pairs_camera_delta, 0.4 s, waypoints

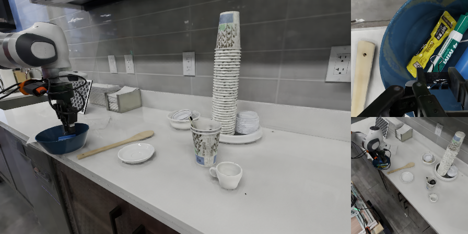R -388 43 710, 3 95 30, -77 -17 61, 32. Camera 332, -5 -94 -33

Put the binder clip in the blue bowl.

position x=-17 y=+42 z=-7 rotation rx=+1.6 ry=-0.1 rz=-1.3 grip=-32
